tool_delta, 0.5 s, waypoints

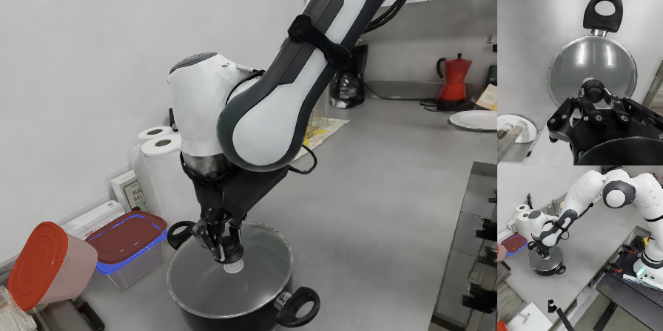R -91 383 427, -2 100 1, -59 0 -81, 46. Camera 529, -6 45 89, 99 13 0

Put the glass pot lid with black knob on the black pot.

R501496500501499501460
